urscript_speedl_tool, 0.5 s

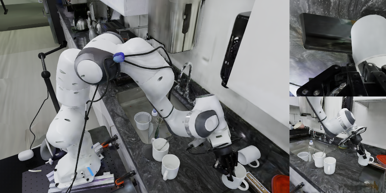R 350 696 392, 35 80 -48, 81 1 59, 9. Camera 949, 1 61 79, 100 -1 0

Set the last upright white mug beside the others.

speedl(in_tool([0.002, -0.005, -0.002, 0.00, 0.00, 0.00]), a=5)
rq_move(255)
